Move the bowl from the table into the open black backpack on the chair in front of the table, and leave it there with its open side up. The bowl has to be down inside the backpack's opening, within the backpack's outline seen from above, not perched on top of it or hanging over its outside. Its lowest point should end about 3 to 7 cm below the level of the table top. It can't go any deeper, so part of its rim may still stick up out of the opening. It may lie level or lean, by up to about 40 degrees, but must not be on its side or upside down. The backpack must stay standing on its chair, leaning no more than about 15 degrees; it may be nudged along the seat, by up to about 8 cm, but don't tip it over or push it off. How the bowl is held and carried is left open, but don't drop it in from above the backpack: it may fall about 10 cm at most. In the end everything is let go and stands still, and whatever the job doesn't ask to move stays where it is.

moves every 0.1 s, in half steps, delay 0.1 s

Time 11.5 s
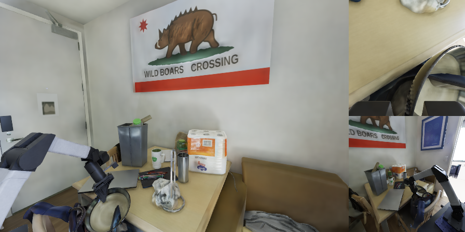C506 R410627409553585496545468417008

R495522482516526503493
R493520489512516502493
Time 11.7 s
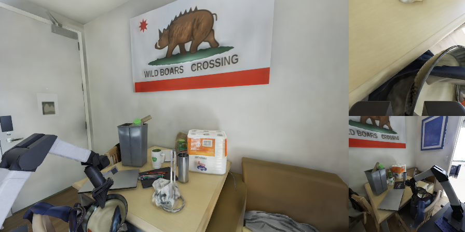C506 R411631407553585493537470412008

R489526488508510502493
R488522484505508504493
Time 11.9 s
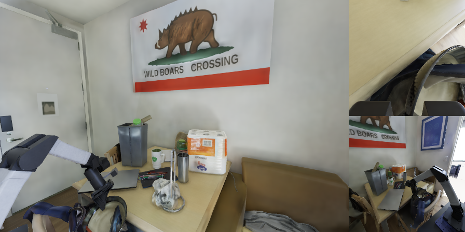C506 R411634406553585495534473410008

R491512487503506503493
R491510487501504504493
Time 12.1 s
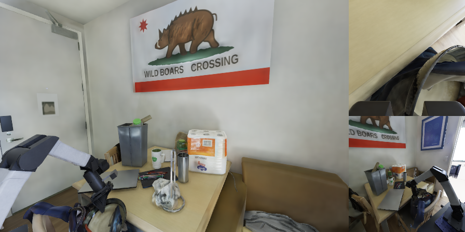C506 R410636406553585495533474409008

R489510486499504504493
R489514486498504506493
